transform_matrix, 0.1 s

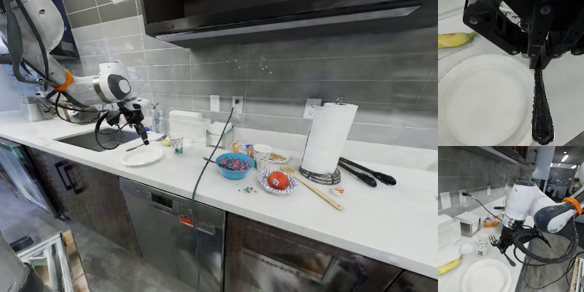R 450 323 124, 20 -2 -98, -22 -98 -3, 10. Camera 165 -393 402, 70 59 -40, 65 -76 1
matrix: 0.955 -0.216 0.204 0.450 -0.217 -0.976 -0.019 0.323 0.204 -0.026 -0.979 0.124; gripper: 0.010

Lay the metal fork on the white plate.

matrix: 0.956 -0.231 0.181 0.439 -0.229 -0.973 -0.033 0.364 0.184 -0.010 -0.983 0.133; gripper: 0.000
